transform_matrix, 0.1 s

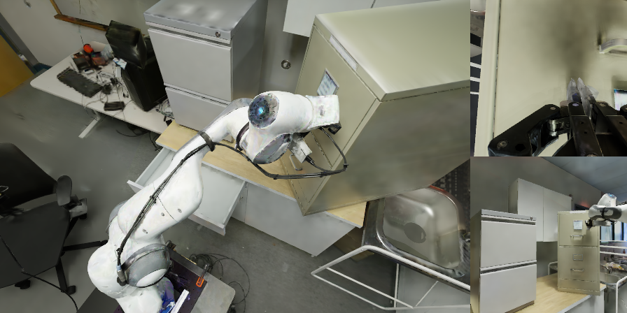R 684 -358 601, 76 -38 -53, 46 89 3, 0. Camera 102 -346 1116, 49 28 -82, 50 -87 0
matrix: -0.457 0.463 0.760 0.684 0.265 0.886 -0.380 -0.358 -0.849 0.028 -0.528 0.601; gripper: 0.000

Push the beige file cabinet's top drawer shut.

matrix: -0.462 0.461 0.758 0.658 0.261 0.887 -0.380 -0.339 -0.848 0.022 -0.530 0.614
